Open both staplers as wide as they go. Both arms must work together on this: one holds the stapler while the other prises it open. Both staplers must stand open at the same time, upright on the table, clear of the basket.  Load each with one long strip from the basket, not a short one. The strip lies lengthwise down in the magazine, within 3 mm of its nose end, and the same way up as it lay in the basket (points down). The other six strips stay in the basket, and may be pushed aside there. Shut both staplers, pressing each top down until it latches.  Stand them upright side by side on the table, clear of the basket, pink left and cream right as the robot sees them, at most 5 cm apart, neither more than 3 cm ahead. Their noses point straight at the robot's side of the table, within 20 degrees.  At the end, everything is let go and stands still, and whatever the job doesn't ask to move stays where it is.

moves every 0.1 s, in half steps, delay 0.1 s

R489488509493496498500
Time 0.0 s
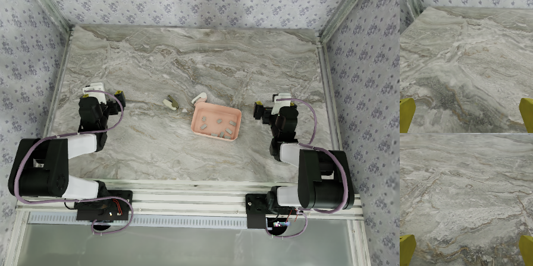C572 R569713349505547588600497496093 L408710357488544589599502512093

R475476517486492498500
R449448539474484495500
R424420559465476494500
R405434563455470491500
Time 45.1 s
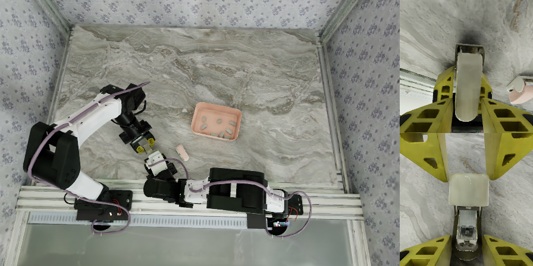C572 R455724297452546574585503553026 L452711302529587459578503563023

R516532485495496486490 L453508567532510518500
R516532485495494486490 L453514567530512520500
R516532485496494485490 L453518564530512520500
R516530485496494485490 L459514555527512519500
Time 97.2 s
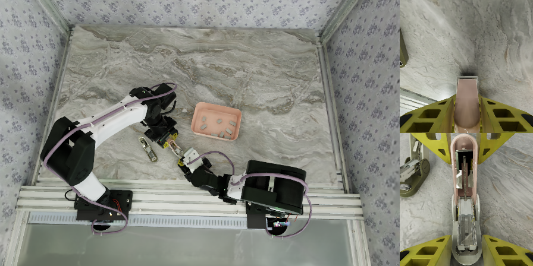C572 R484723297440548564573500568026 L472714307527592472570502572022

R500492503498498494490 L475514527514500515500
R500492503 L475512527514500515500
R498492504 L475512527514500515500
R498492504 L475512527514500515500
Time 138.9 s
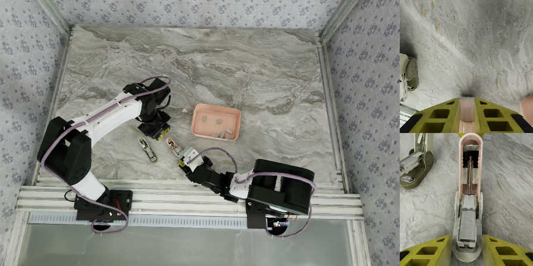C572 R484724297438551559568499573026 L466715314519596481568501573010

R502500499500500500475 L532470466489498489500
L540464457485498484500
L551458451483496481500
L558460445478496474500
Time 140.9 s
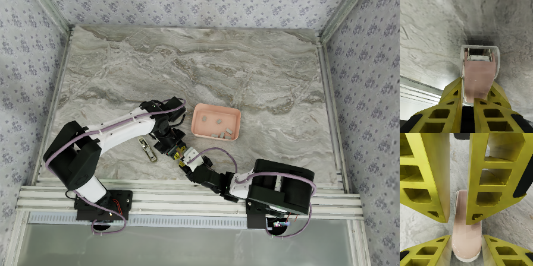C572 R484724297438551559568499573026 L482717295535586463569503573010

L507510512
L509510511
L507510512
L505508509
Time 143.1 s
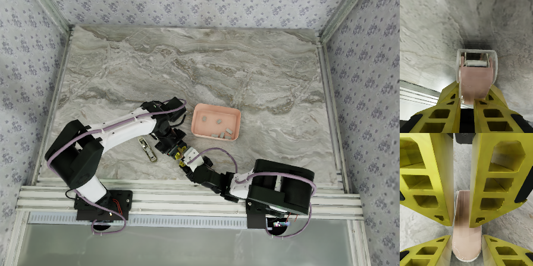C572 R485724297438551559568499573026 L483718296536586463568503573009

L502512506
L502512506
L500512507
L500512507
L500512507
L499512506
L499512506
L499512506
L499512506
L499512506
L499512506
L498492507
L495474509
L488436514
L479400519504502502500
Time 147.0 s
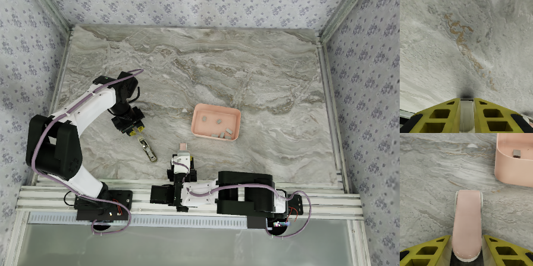C572 R483724298498550586600499503026 L441715317514596475584502555009

L500492500
L501496502
L501498504
L501498504
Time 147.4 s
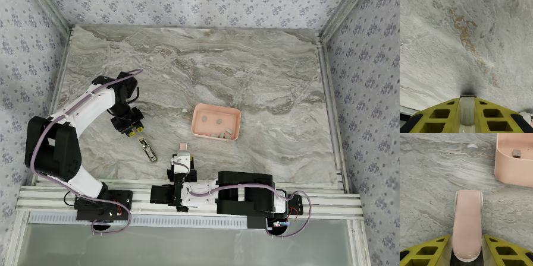C572 R483724298498550586600499503026 L441714317514596475584502555009

L501498504
L501498504
L501498504
L501498504
L501498504
L501498504
L501498504
R500500500500500500527 L501500504
R500500500500500500527
R500500500500500500522
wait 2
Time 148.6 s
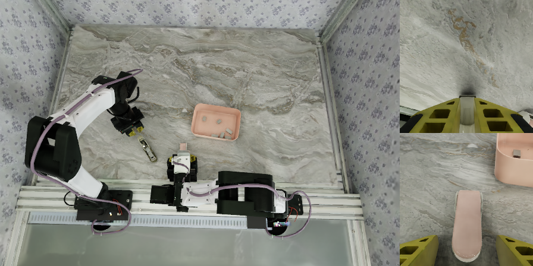C572 R483724298498550586600499503052 L441714317514596475584502555009

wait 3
R500496490
R501490479
R503478458
R501464439
R493448442500498503500
R493438452501496502500
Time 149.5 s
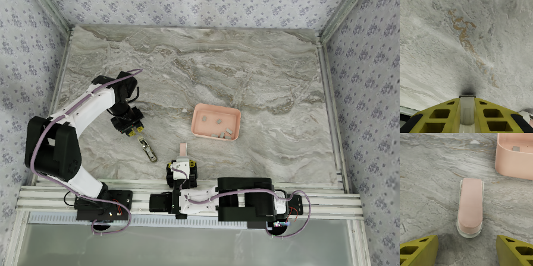C572 R481722290496551586600498506052 L441714317514596475584502555009

R460434481501470502500
R416424499501442504500
R386452507500426507500
R371490506498420507500
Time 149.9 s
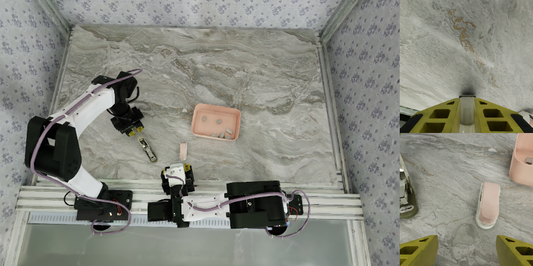C572 R475715288480550584597496525052 L441714317514596475584502555009

R386518502498432504500
R402520495498442507500
R427508488497460510500
R452498487496474511500
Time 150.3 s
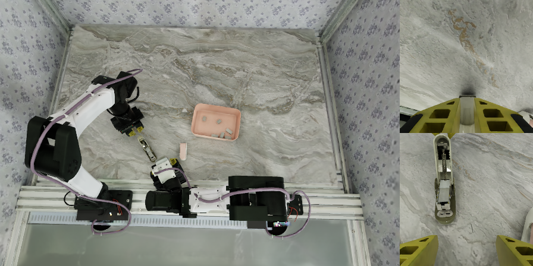C572 R464720290461552576587493549052 L441714317514596475584502555009

R466490488496484511500
R475494491496488511500
R481496492495492509500
R484498492495492509500
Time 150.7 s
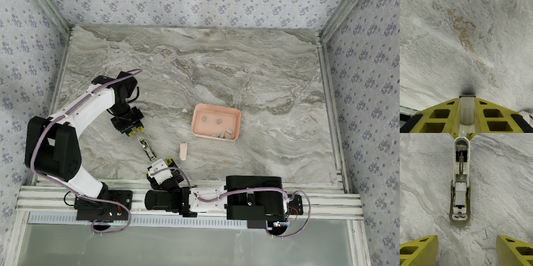C572 R461719289457551575585494553052 L441714317514596475584502555009

R488498494495494506500
R493498498496496505500
R494498499
hold
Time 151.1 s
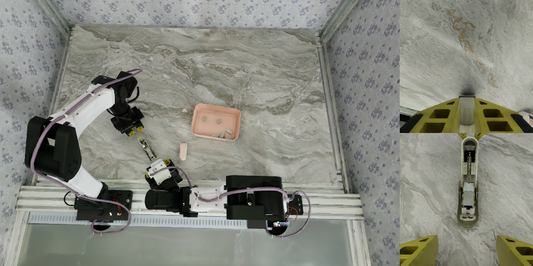C572 R460719288453551572583498555052 L441714317514596476584501555009

hold
hold
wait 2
R495506514500502500500
R488514524500504500500
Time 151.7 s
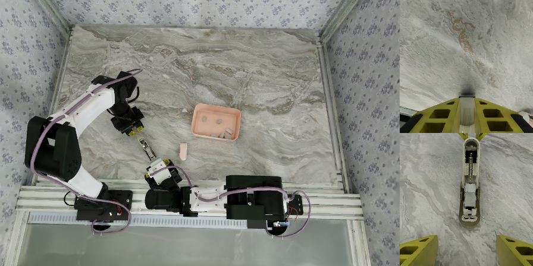C572 R460719288453551572583498555052 L441714317514596476584501555009

R486516524
R480516520
R471502515501500504500
R465496514500502507500
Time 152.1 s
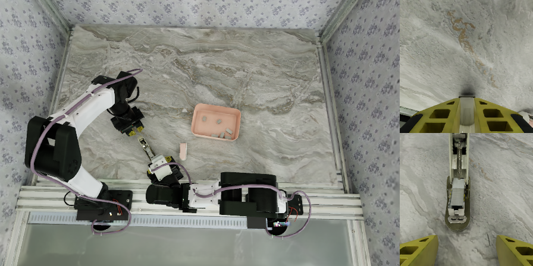C572 R461724292456552573584496554052 L441714317514596476584501555009

R464494515500502507500
R470492510500500507500
R473494511499500506495
R474494512501500504495
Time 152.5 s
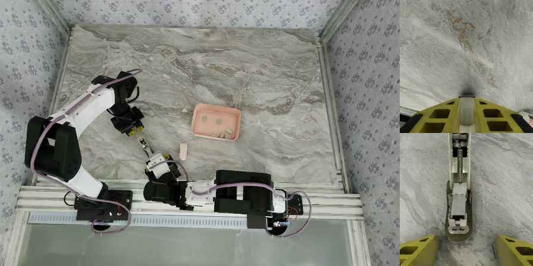C572 R459724294457552574585497553050 L441714317514596476584501555009

R471496515
R473496511
R476492506
R478492501
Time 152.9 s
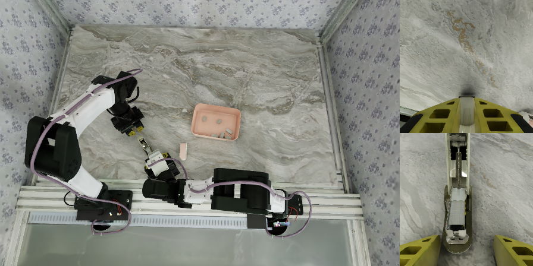C572 R458725296457552574585496552047 L441714317514596476584501555009

R480492500
R480492500
R480492500
R483492501
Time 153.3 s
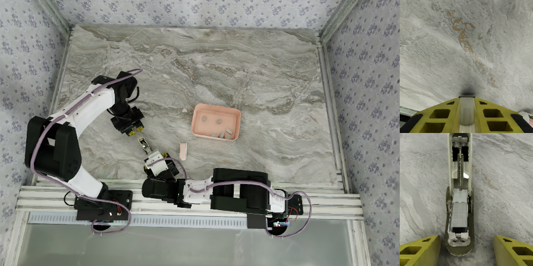C572 R456725296456551574585497552047 L441714317514596476584501555009

R490496500
hold
hold
hold
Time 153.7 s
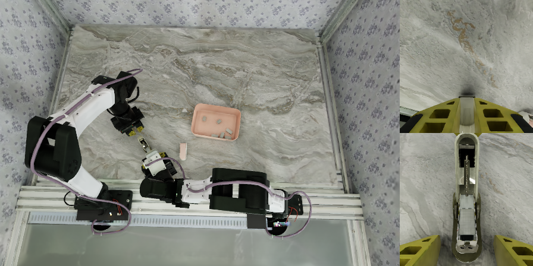C572 R455724296456551574585498553047 L441714317514596476584501555009

hold
hold
R500498500498500501460 L503502500500502500500
R500498500498500501460 L506504501502506499500
R500498500500500500475 L513502490
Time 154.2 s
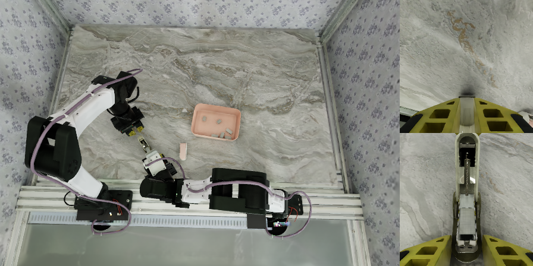C572 R455724296456551574585498553026 L441714317514596476584501555009

R500498500500500500475 L517500479499506498500
R500498500500500500475 L523488464492504496500
L529478452487504493500
L534472436481502489500
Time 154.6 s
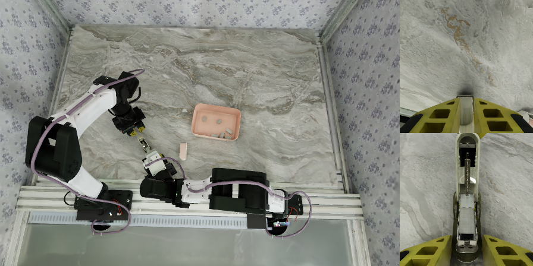C572 R455724296456551574585498553026 L443714317514596476585501553009

L539466419473500485500
L545470405465500481500
L548478395457498480500
L533486409462498484500
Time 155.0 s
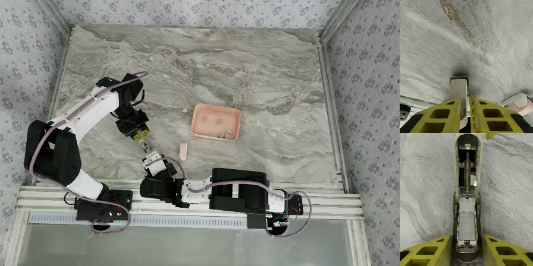C572 R455724296456551574585498553026 L449711310521593469586498552009

L528496412465498487500
L526504419469498489500
L525504425473498491500
L521510439481498495500
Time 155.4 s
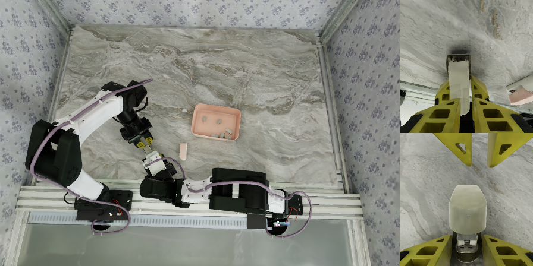C572 R455724296456551574585498553026 L452712302525588459586500552009

L517514454488496497500
L513512465493498498500
L512512476
L509512483
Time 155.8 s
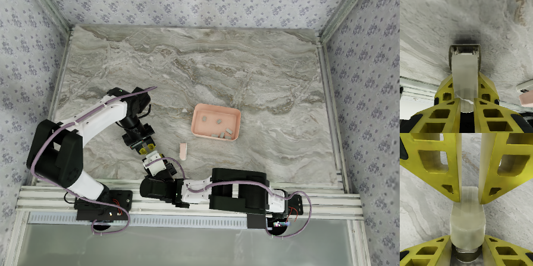C572 R455724296456551574585498553026 L453714299525587457585502552009

L507514482498498497500
L505512481
L504516479
L504520482
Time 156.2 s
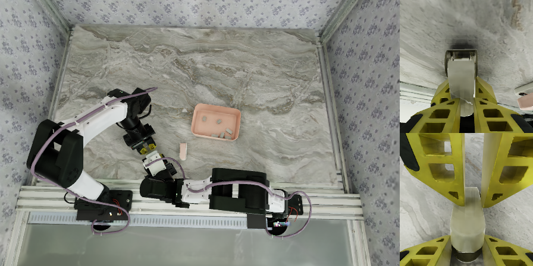C572 R455724296456551574585498553026 L453716299525587458585501553009

L504520482
L502516483
L501514482
L503512480494500499500
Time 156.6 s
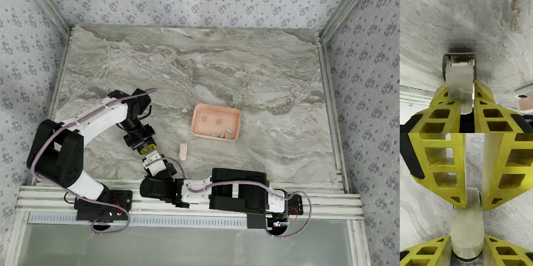C572 R455724296456551574585498553026 L454717299526587459585499553009

L500512477493500500500
L500510477491500502500
L500508477491500502500
L500508477491500502500
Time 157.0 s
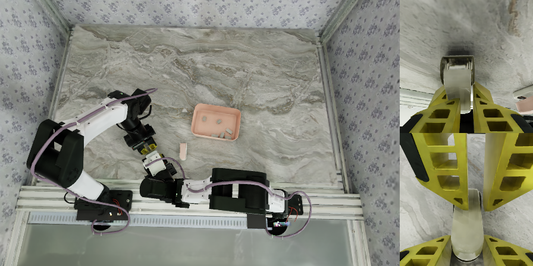C572 R455724296456551574585498553026 L454717300526588459585499553009

L499508478493500500500
L499508478493500500500
L499508478491502502500
L499508478491502502500
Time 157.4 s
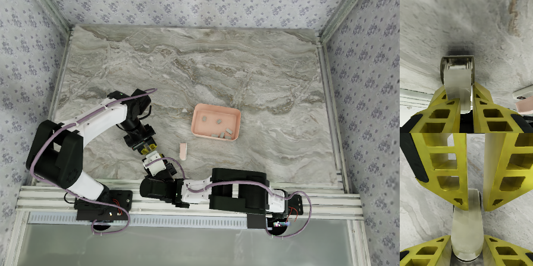C572 R455724296456551573585498553026 L454717300527588460584498553009

L499508478491502502500
L499508478491502502500
L498488481491502502500
L495470484491502502500
L481436495496506501500
L465402507501510502500
R507486500500502500490 L428412535522528503500
R513474500500504500490 L389438553539544505500
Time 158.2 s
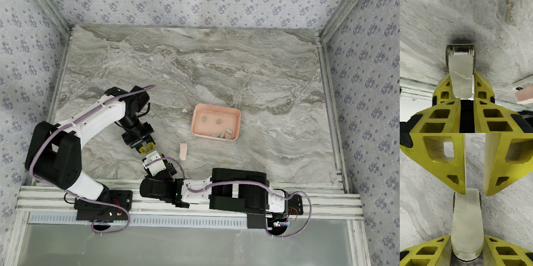C572 R455724296456551573585498553026 L452709303527589462586496551009

R530446500500510500490 L359466553544560514500
R542420498501516504490 L350478558545570519500
R572420498501530504490 L358476554541574524500
R601438500502542503490 L366470555540574525500
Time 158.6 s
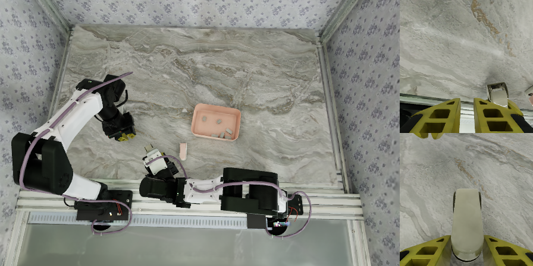C572 R459714297459551575587499549026 L431708311515596476595493530009

R623468496502548499490 L395468548534562522500
R636488496502550493490 L420468544529552518500
R642502497501552492490 L450472536523536513500
R643508498504552492490 L469474532517524509500
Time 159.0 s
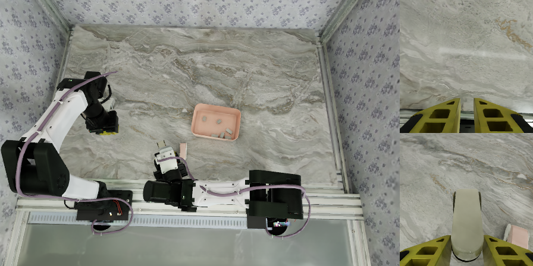C572 R473707296474552581596502529026 L419707315504598482600497506009

R636514496505548491490 L481476527516516508500
R629514497507546492490 L485476527515510506500
R603526499507534492490 L487476525515506506500
R578534500510524493490 L487476525515506503500
